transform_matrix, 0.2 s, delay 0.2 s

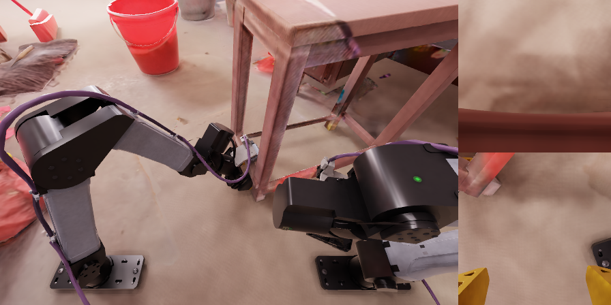R 73 -153 154, 34 4 -94, -36 -92 -17, 70. L 278 -62 25, 22 -74 -64, -95 -31 3, 69. Camera -87 0 563, 63 0 -77, 0 -100 0
right matrix: 0.867 -0.362 0.343 0.073 -0.398 -0.916 0.039 -0.153 0.300 -0.171 -0.939 0.154; gripper: 0.070
left matrix: 0.217 -0.951 0.218 0.278 -0.602 -0.307 -0.737 -0.062 0.768 0.029 -0.639 0.025; gripper: 0.069

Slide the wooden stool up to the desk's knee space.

right matrix: 0.867 -0.362 0.343 0.073 -0.398 -0.916 0.039 -0.153 0.300 -0.170 -0.938 0.154
left matrix: 0.153 -0.962 0.228 0.277 -0.545 -0.274 -0.792 -0.093 0.824 -0.003 -0.566 0.048; gripper: 0.070
